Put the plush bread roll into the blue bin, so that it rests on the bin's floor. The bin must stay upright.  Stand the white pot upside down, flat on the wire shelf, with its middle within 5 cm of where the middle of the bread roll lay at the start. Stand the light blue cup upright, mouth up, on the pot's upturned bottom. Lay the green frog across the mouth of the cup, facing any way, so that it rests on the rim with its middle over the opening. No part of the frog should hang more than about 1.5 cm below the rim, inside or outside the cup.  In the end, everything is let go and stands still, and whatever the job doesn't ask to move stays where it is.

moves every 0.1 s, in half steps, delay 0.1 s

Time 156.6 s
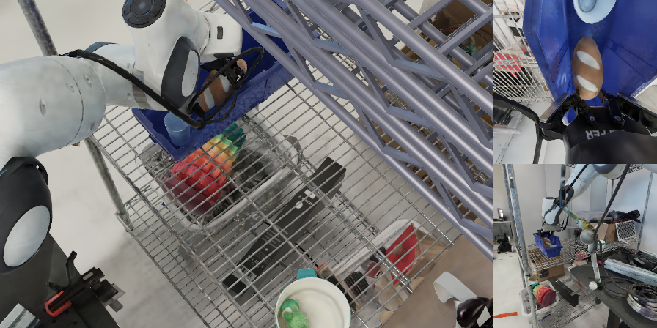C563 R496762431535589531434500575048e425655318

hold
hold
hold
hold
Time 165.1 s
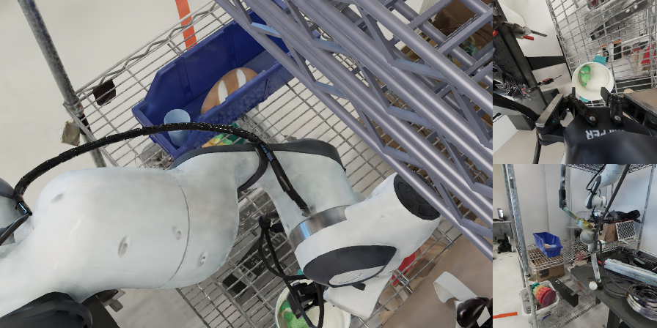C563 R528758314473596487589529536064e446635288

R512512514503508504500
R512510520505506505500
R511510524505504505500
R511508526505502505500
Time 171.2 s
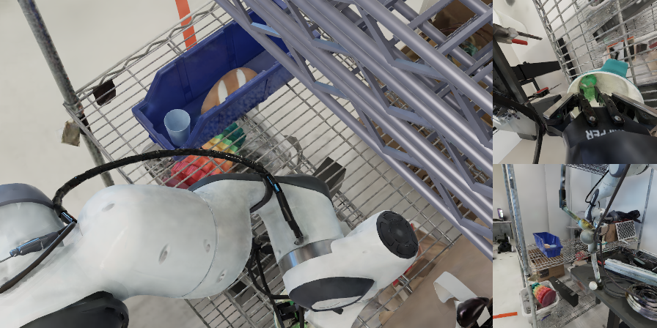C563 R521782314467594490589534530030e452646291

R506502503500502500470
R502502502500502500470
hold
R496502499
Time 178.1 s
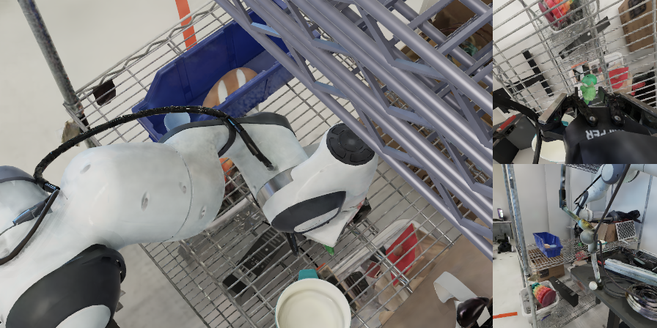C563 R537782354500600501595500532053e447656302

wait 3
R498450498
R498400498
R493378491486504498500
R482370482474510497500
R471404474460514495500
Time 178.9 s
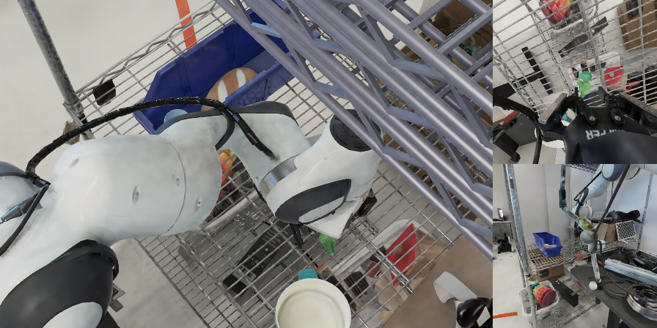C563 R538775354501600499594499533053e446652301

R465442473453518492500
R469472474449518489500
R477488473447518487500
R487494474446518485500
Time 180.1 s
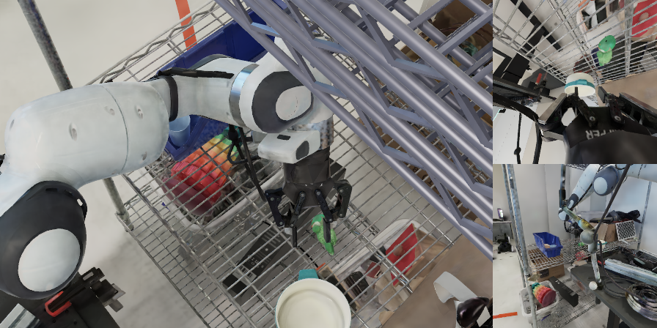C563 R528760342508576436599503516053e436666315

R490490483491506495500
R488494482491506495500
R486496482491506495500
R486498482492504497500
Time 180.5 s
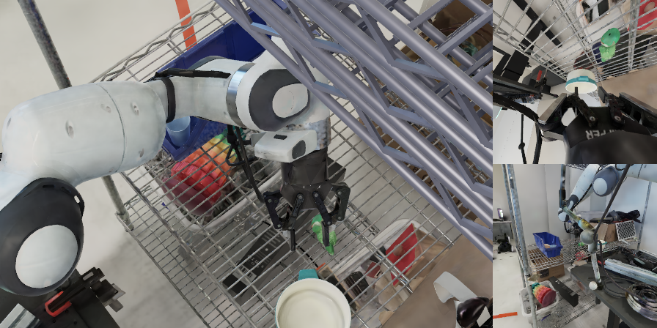C563 R527759340509573432599502514053e435666316

R490498487496504497500
R491498491
R493496493
R495496493
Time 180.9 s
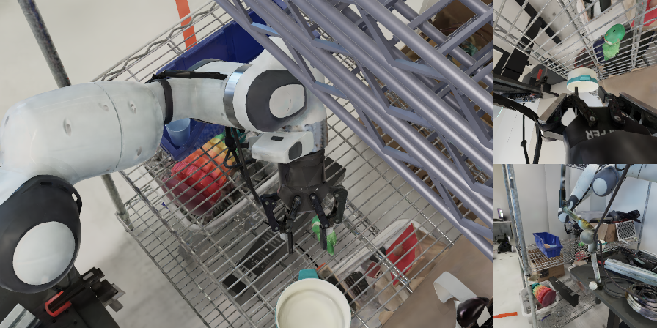C563 R526759338509571430599501514053e434667316

R495496495
R495496495
R494496497
R494496499
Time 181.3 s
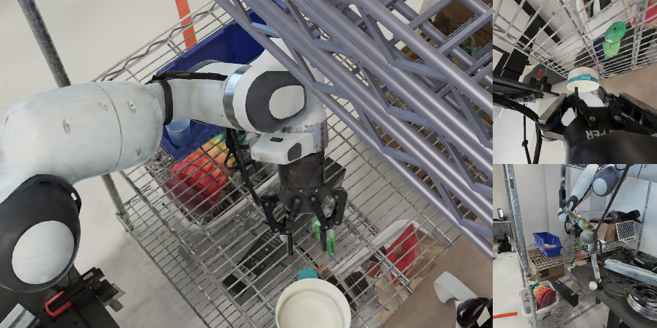C563 R526759338509570430599501513053e434666316

R496496501
hold
hold
hold
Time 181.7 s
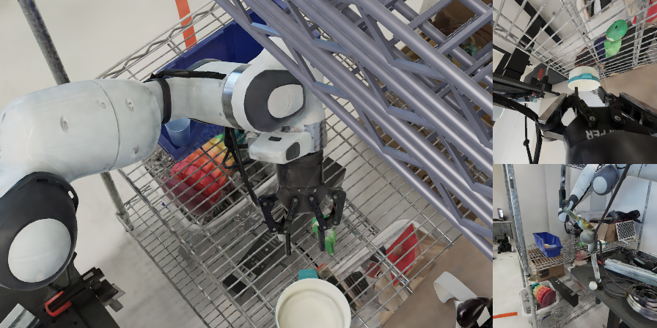C563 R525758337508570430599501512053e433665316

R502504502
R502506502
R502504502
R502504502
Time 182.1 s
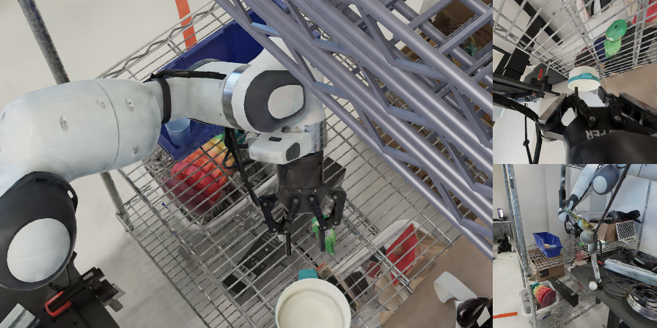C563 R525758337508571430599501512053e433665316

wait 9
R506526499500504500500
R510546497500506500500
R515556496500508500500
R513560492498508500500
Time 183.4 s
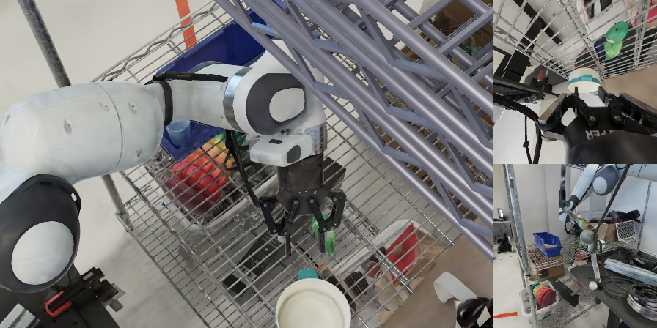C563 R526761337508571430599501511053e434667316

R509554489498506500500
R503544490
R501532496
R498524498
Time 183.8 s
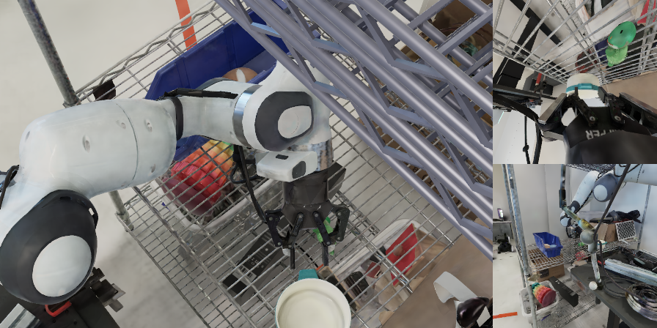C563 R527769334506570429600501510053e437672315

R498520498
R499520496
R499520492
R498522488
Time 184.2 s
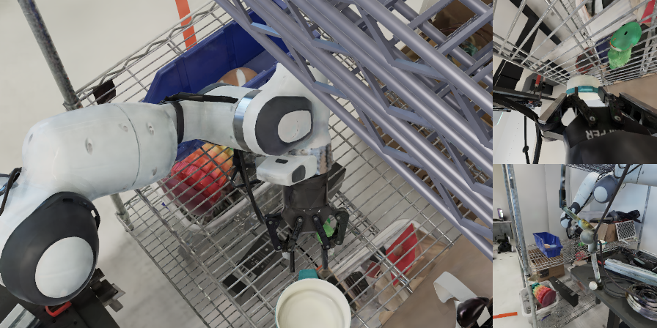C563 R528771334506570429600501510053e437674315

R495518489
R495514493
R494508497
R496506499
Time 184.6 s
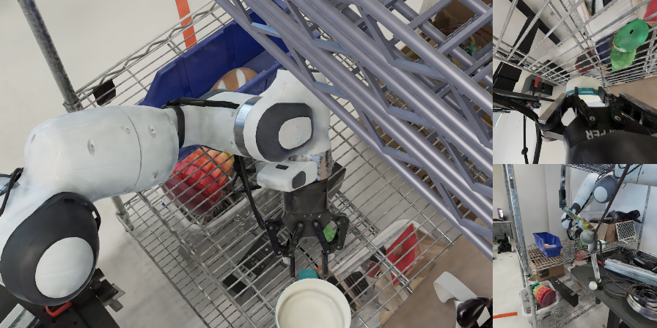C563 R528772332506570429600501510053e437674315

R496504499502504500460
R496504499502504500460
R496504499502504500460
R498502498500502500462
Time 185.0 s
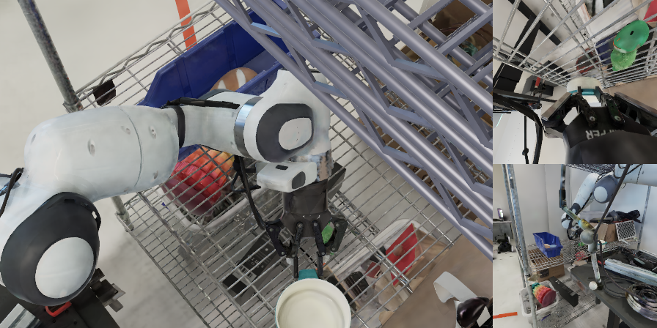C563 R527773332506571429600501509033e437674315

R500500498500502500473
R500500498500500500475
R500500498500500500475
R500500498500500500475
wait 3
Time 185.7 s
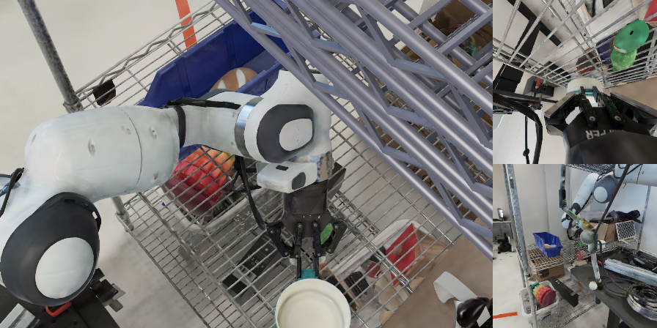C563 R527773332505571430600501508026e437673315

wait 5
R491462511510494501490
R481422522522490503490
R468406532536484505490
R451398538543480510490
R437406534549478514490
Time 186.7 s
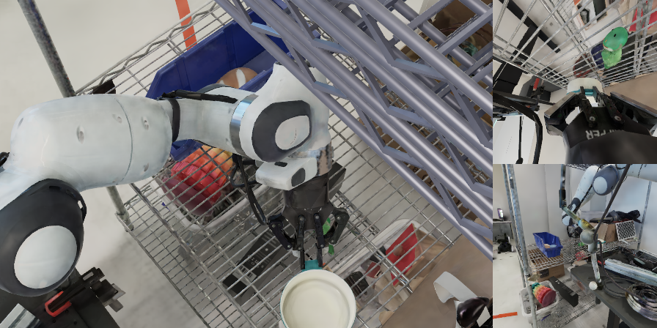C563 R529768337510578438599497513026e434663315

R428420529548476518490
R424436528550476521490
R423444530550474521490
R427446535550474521490
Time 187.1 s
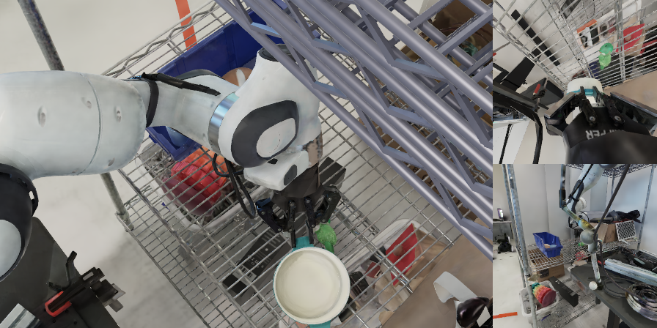C563 R523758343511591459598498522026e428641310

R433446538550472521490
R436448540549472523490
R442448541549472523490
R446450541549472523490
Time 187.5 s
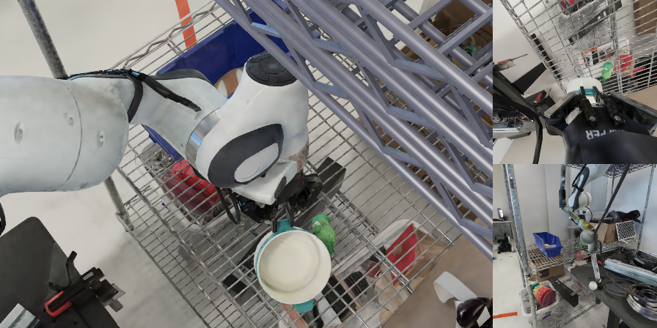C563 R516754348507598480595499531026e426629303

R450452542550472521490
R452456542548472520490
R454458542548472522490
R454460544548472522490
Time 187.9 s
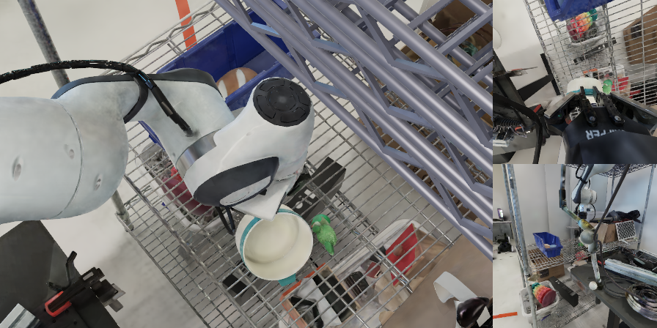C563 R509749354497600505591501541026e427621293

R458460547548472522490
R458460545545472524490
R456460547545472526490
R454460546543470528490
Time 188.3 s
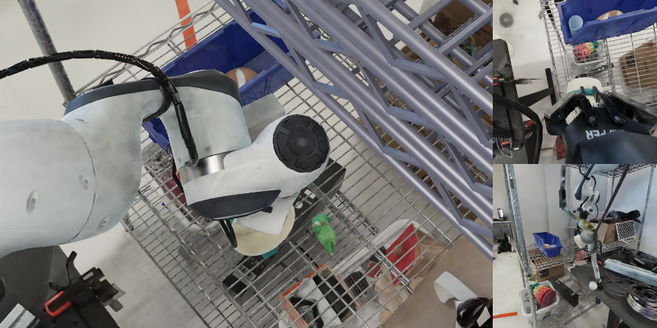C563 R502747361482594528586501552026e431619286

R455460549544470530490
R461460553544472532490
R466466556544472532490
R470476559544472532490
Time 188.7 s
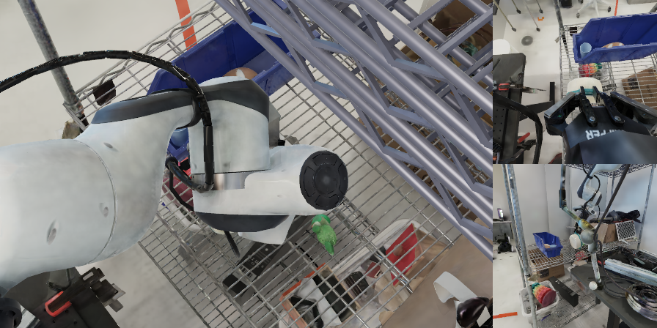C563 R493743366465583543579502561026e436620283

R472486561544472534490
R478500558540474531490
R485508551535478529490
R494510544529482522490
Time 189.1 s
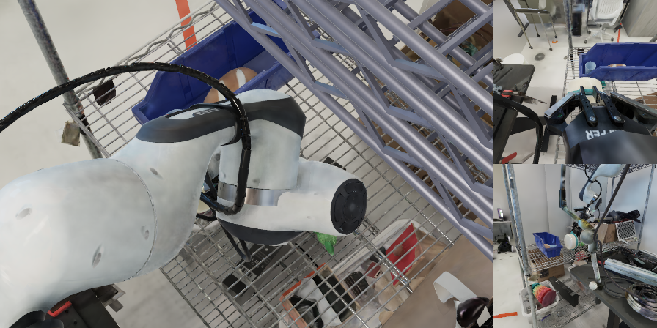C563 R487743372448568552572502570026e442626282

R502508534520486515490
R507504527515490508490
R509500521511492506490
R510496517510494503490
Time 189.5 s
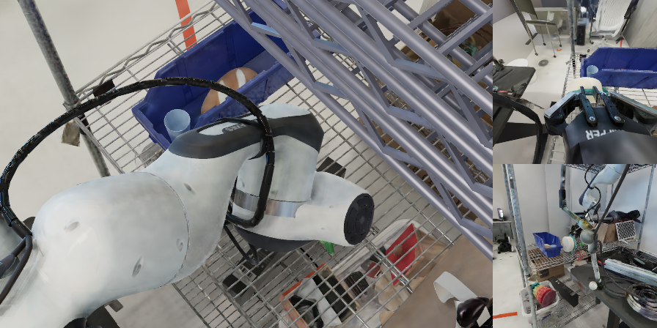C563 R485748374442561554569502573026e448632283

R510496515510494503490
R510498513510494503490
R510496513510494503490
R510492513508496503490
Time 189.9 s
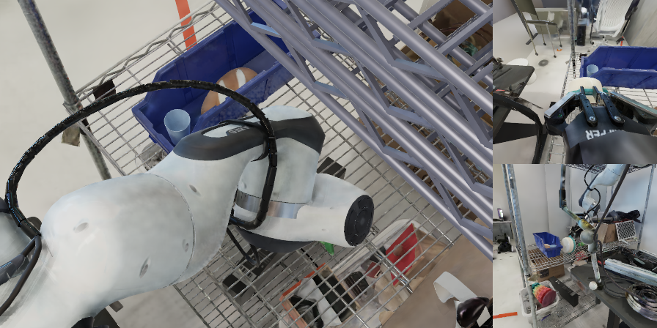C563 R485750375441560554568501573026e449634283

R510486513508496503490
R510482513508496503490
R510480513508496503490
R509482511508496503490
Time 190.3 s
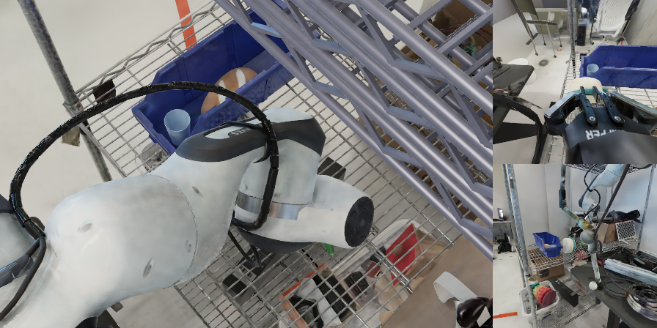C563 R485751375441560554568501573026e449635283

R507484509508496503490
R505490505506496503490
R502496502
hold
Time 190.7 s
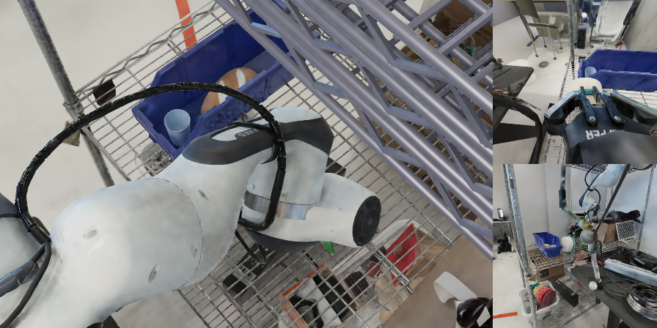C563 R487748376439557555567500574026e450636283

R496502501
R496502499
R496502499
hold
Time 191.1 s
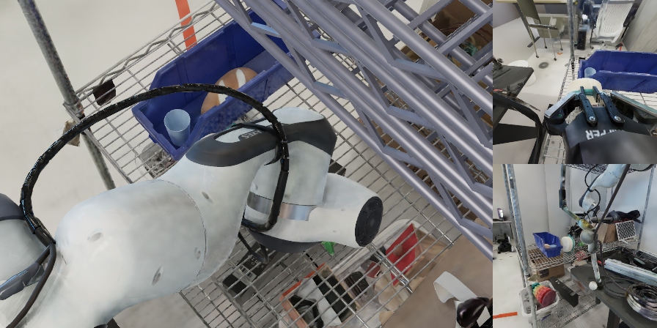C563 R487748377439556556567499574026e451637283

hold
R499502496
R499502496
R499502496
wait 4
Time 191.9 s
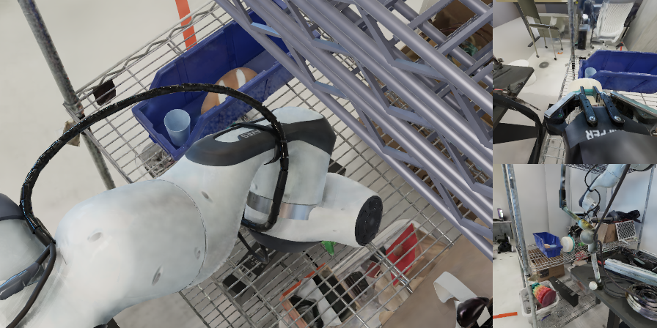C563 R487748377439557555567499575026e451637283

R519506480493502493490
R539510463487502488490
R557516449484502484490
R572518441481504479490
R577524437479504477490
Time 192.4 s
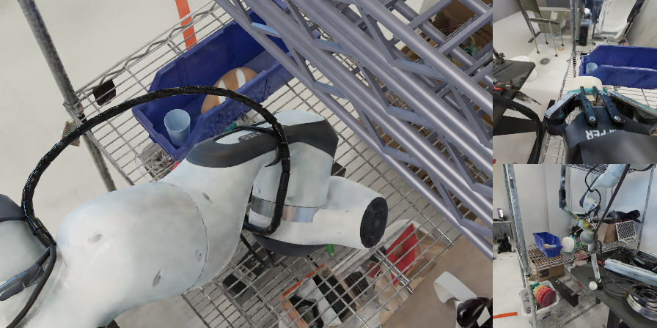C563 R489750373440560553565499576026e451637283

R576528439477506477490
R574536443477506477490
R571542447475506475490
R567550448475504475490
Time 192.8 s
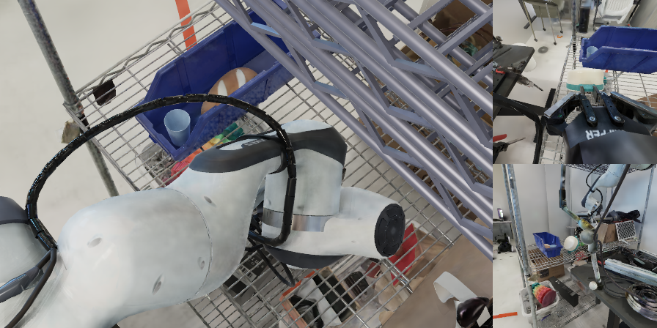C563 R500755363447571547565499576026e451637282

R565556452475504475490
R560566457477504477490
R558576459477506477490
R553586465477506477490
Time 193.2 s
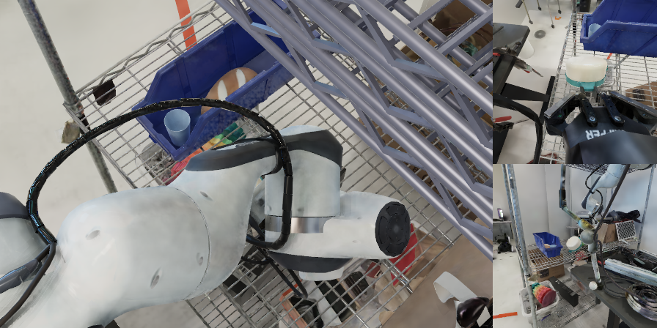C563 R507760357455580540565499576026e451637283

R548592470477506477490
R539590477477504477490
R532586484479504477490
R525566493489504489490
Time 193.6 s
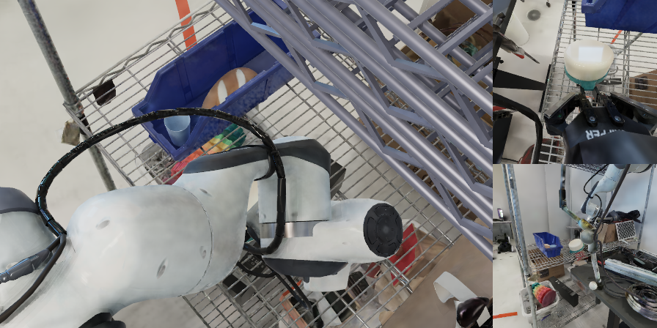C563 R513773351465588531565499576026e452641287

R518546498498504500490
R503522508509504511490
R492508517514504518490
R476498529514504516490
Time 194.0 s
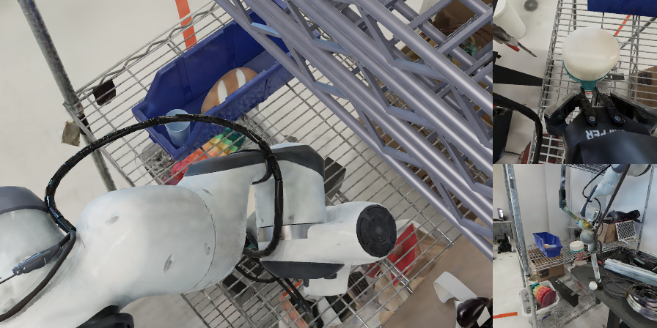C563 R514779350467590528565500576026e452645288

R465494540513504512490
R455492549511502508490
R455492549511502508490
R451498552507502505490
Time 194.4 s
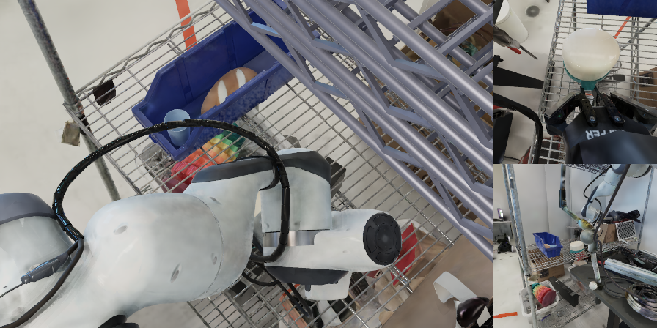C563 R514779349464588530566501575026e454646287

R444502555506502503490
R442506559504502501490
R440506559
R438510558502502500490
R436514556500502498490
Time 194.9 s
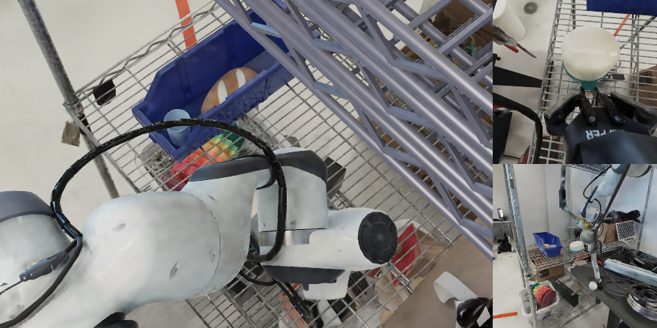C563 R514780349466589530566500575026e453646288

R436520556496500497490
R434520556496500497490
R432514554
R431512551499502506490
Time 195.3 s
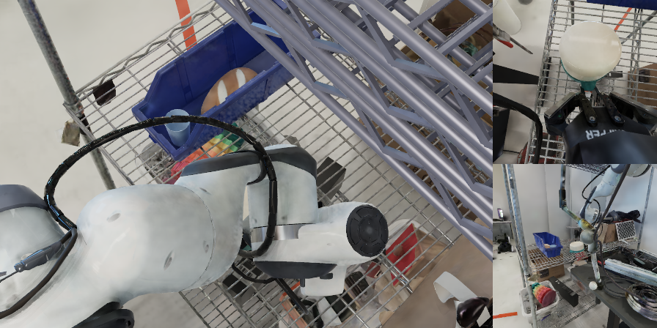C563 R515782350472592528566498575026e452645289

R427508549501502510490
R427508549503502510490
R427508549502502512490
R427506549502502512490
R427506549502502512490
R427506549502502512490
R427506549502502512521
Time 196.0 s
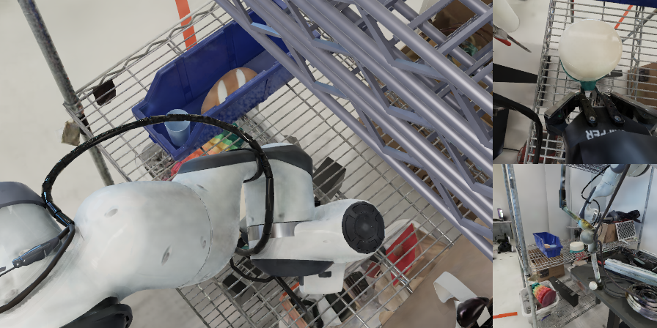C563 R516782350473592527566497575026e451645290

R427506549502502512521
R427506549502502512521
R449504536501504506512
R485500510500506502500
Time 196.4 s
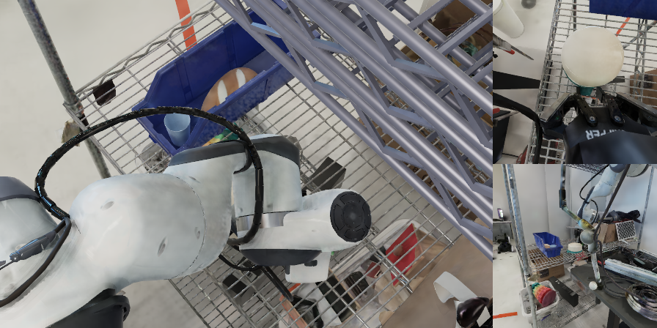C563 R507783357468591527565500576046e450645292

R513496490500506498500
R527494479501506496500
R525494481
R514494488
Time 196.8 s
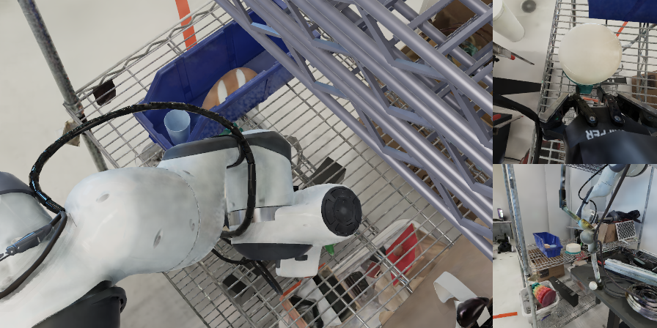C563 R505784358468590528566501575047e450645293

R502496498
R496498503
R493500505
R502472498
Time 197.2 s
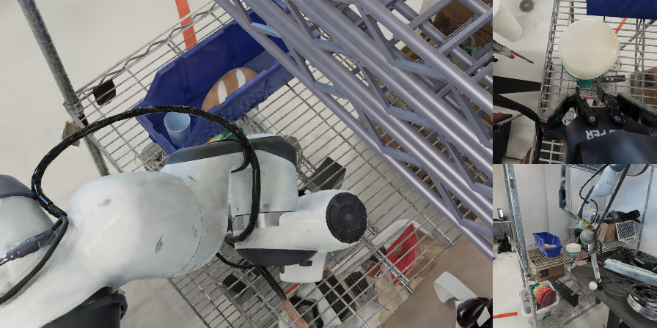C563 R507783356469591528568500574047e450644291

R511444491
R511402489
R506370489
R486350498496498501500
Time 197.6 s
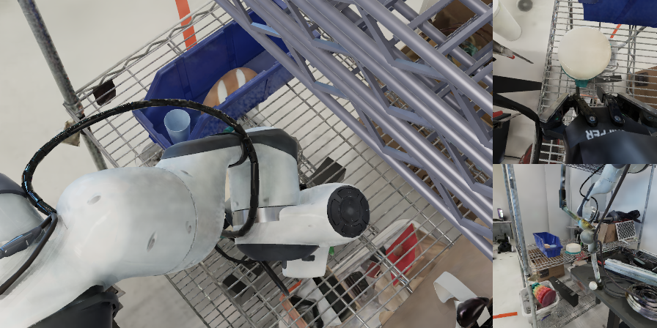C563 R509776357471591530567498574047e448640290

R473342507492498501500
R451360532484498496492
R436382556481498491492
R431418566479500489495
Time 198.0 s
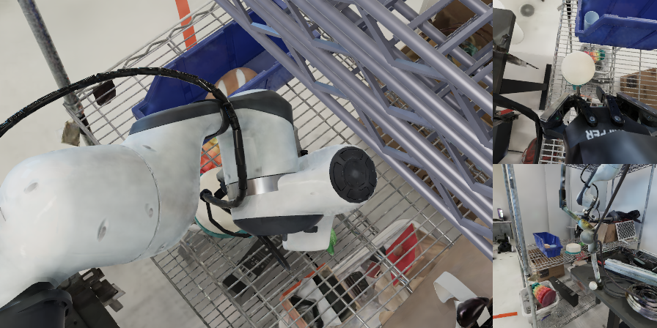C563 R507753361472591529567496574042e440628288

R433448568477500489500
R446468561477502487500
R471486537483502488500
R479488538483502488493
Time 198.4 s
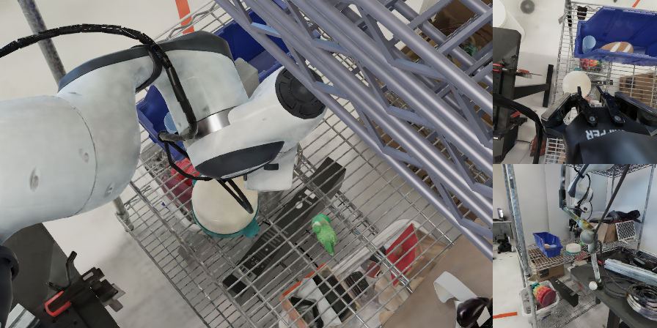C563 R496743373476594523566498575039e432622291

R480484542483502488493
R477478553484502486495
R486478549486502486500
R483484556486502486500
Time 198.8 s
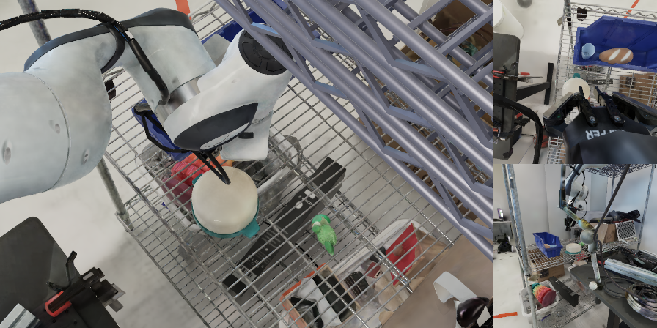C563 R489740381481597517566500575032e426621294

R482492562484502486500
R479498572482502486500
R488504559483502490500
R486524561481502491500
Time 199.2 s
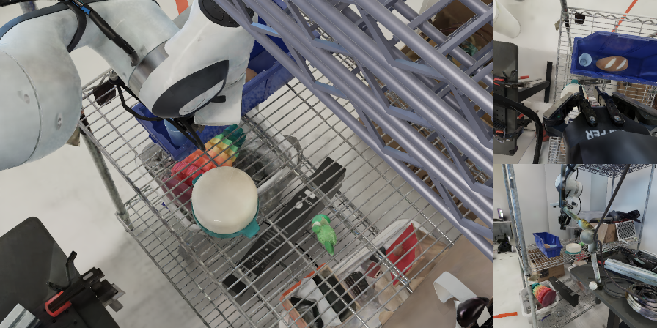C563 R483737390487598513566499575032e422622298

R488540561477502493500
R489548565475502493500
R496544558479502493500
R499544554481502493500
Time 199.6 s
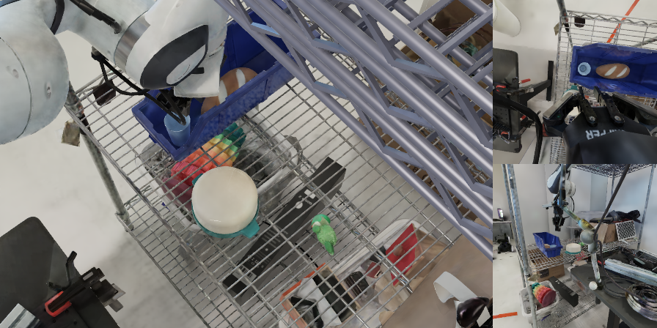C563 R476740399489599506566503575032e420627304

R504542545481502493500
R509538539483502494500
R509534536485502494500
R512530530485502494500
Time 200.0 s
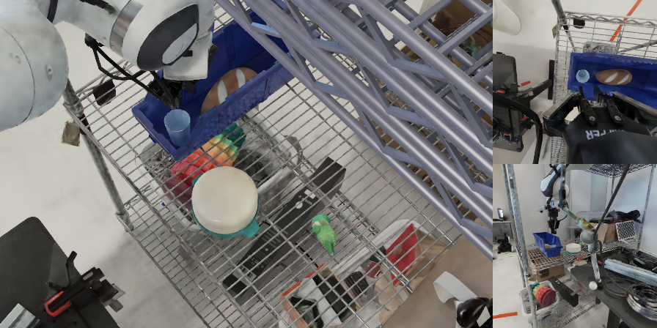C563 R473744404490600501566506575032e420633309

R513526524487502494500
R513524522487502494500
R514522518487500494500
R512522518489500494500
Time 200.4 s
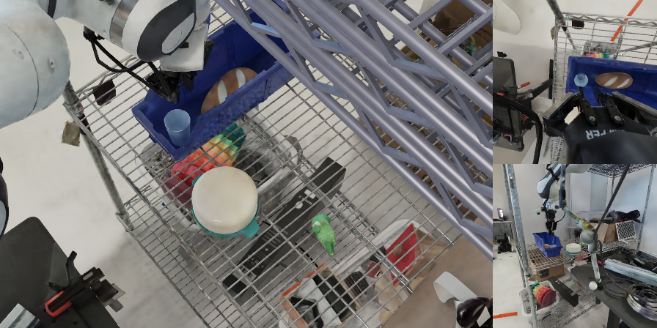C563 R472746408491600498566508575032e420638313

R512522518489502494500
R515520512489502494500
R517516508491502495500
R518514502491502495500
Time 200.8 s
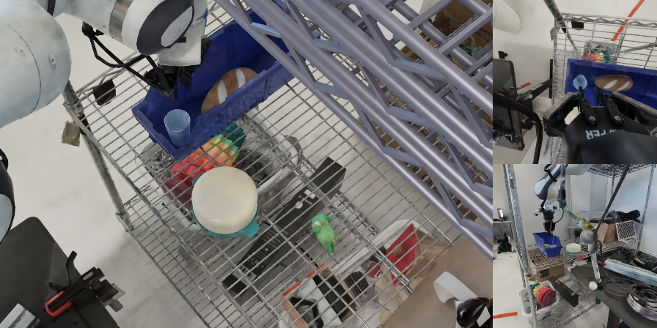C563 R471748410491599496565509575032e420641315

R518512500491502495500
R518510498491502495500
R518510498493502495500
R516508504495502495500
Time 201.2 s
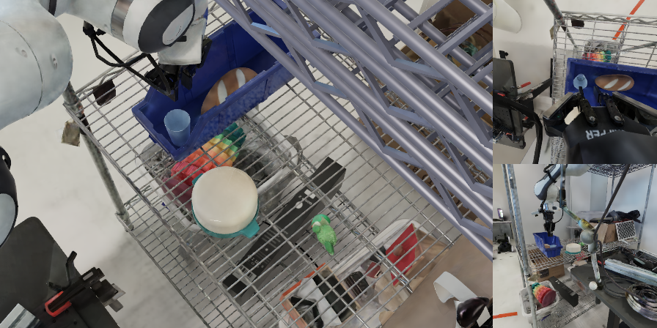C563 R471749410491599494566510575032e420643316

R513502510
R509494511
R505490509
R501490504
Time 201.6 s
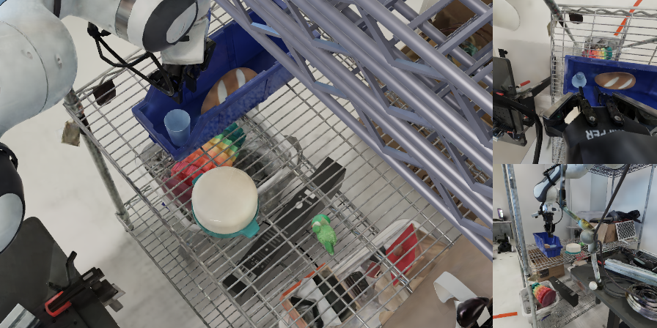C563 R473751410493599491566511574032e421646317

R500494500
hold
R499500496
R497500496
